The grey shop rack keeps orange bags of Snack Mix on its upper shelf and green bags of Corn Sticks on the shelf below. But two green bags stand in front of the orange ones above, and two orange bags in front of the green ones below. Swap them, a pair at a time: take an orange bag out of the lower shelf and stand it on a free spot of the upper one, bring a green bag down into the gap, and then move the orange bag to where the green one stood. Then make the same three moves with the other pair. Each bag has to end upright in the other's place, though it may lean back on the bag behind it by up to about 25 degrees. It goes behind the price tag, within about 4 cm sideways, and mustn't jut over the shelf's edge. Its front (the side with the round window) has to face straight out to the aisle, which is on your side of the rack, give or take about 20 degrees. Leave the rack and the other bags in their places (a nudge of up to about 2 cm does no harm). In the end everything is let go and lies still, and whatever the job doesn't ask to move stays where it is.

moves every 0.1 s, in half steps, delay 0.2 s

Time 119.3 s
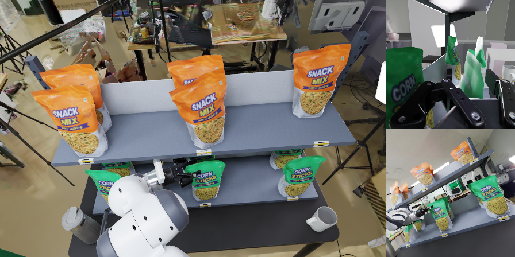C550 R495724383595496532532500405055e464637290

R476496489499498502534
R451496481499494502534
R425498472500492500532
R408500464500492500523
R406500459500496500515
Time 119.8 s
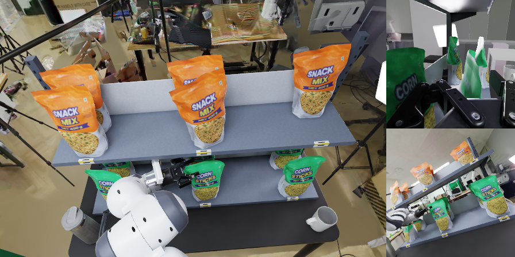C550 R492723382594496534534501406070e463637288

R420494441498498501506
R434484428
R446478421498502501500
R470470412
R489464403498502501500
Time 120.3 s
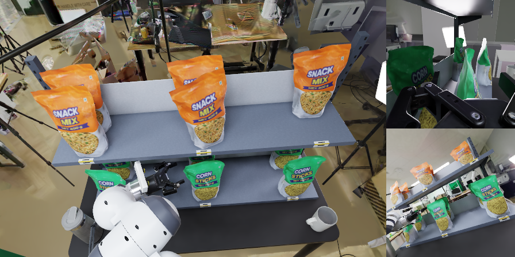C550 R476721375591495540541500409089e460636284

R504458397
R509466415497502503500
R508442409495500503500
R509418400494500500500
R505382412492498500500
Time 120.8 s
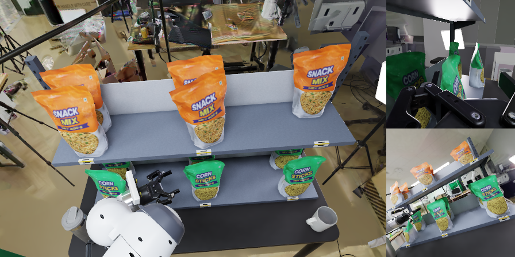C550 R473714361590494542542499409089e465630275

R502358432490494499500
R501342454487494500500
R502334471485492500500
R502330486486490498500
R500330492487488496500
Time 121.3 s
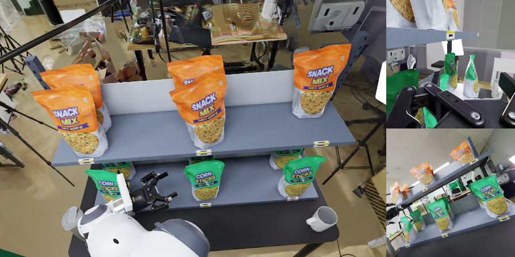C550 R472693350589494545545497411089e480622263

R497332497487488494500
R494334500488488492500
R490338518490490493500
R487340536490492493500
R484350562491496495500
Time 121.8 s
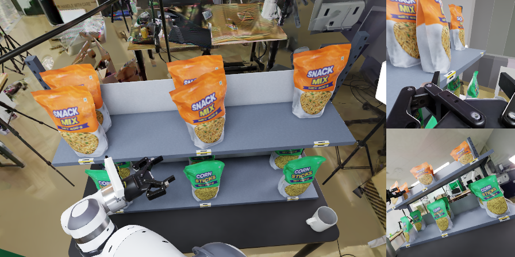C550 R472662350585495553552492415089e500619251

R483360587491498495500
R480372609492498498500
R477376620492500498500
R477414593492502498500
R475452563493502496500
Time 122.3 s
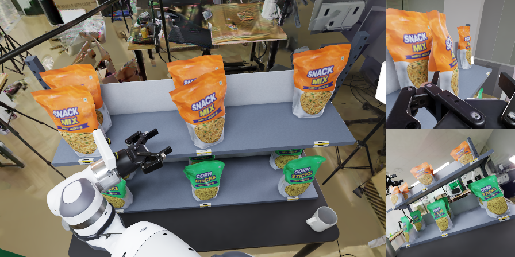C550 R472635360582494557556489418089e506619249

R472482540495502496500
R473496527495500496500
R476496524495500496500
R479496521
R484494518
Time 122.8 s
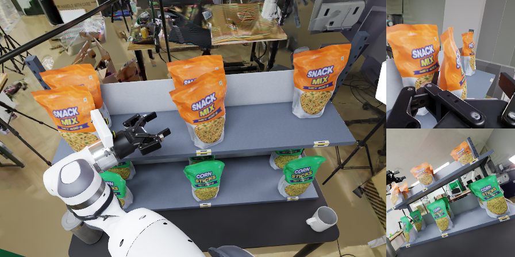C550 R471628368582495556556488418089e503619251

R490496512
R494498507
hold
hold
R501502496
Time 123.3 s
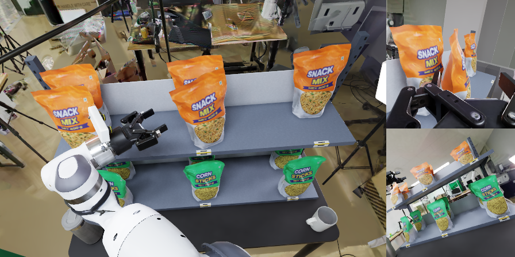C550 R469627371583495556555486418089e499619253

R504502495
R504502495
R503502497
R506484516500508500500
R508466536500516500500
R514444565500526500489
R516432586500534500489
R535446586500530500491
R551464576502524499500
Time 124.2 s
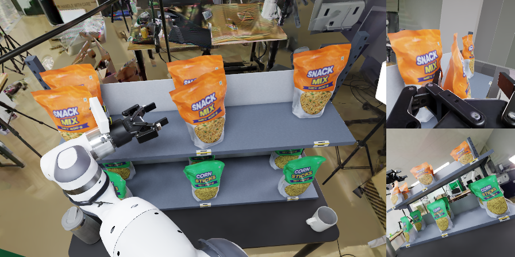C550 R471622375585496552551486415082e496619256

R558482559503516497500
R565488548503508497500
R563490540
R559492534
R550492527
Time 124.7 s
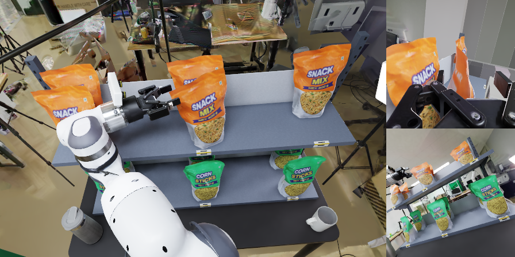C550 R482617387591496541540486409077e489620263

R535494517
R519494508
R506496502
R501496498501496498460
R501496498501496498460
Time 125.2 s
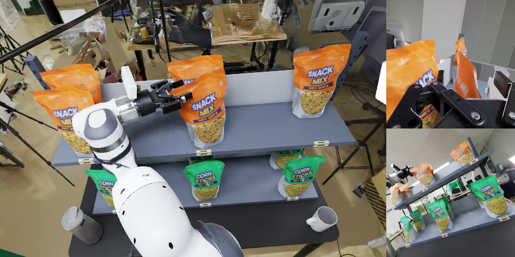C550 R490616392592496540539486409077e491620264

R501496498501496498460
R501498498499498498460
R501502496499498498460
R499502498499498498460
R499502498500498500462
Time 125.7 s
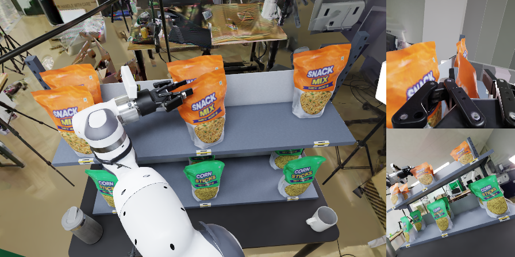C550 R490616392591495541540486409043e491620264

R499502498500500500470
R498500499500500500479
R498500499500500500485
R498500499500500500487
R498500499500500500487
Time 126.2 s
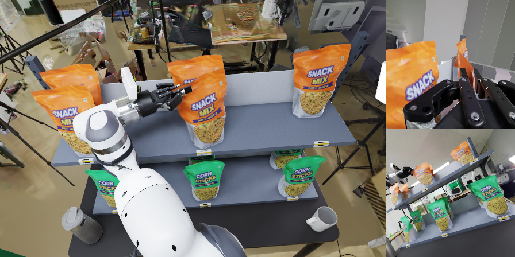C550 R490616392591495541540486410014e492620263

R498500499502500501488
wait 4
R501474498
R501448496
R501448496
R502452499
R502462501
R501472502
R501476504
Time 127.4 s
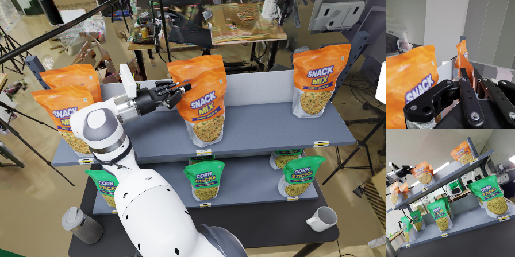C550 R490613391591496542541487410013e493619262

R501476504
R499478504
R499484504
R499492504
R499498504
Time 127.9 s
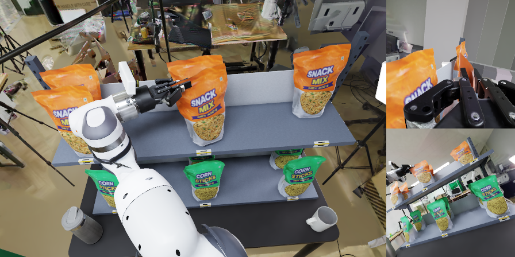C550 R490610391591495542541487410013e493619262

R499502504
R499502504
hold
hold
hold
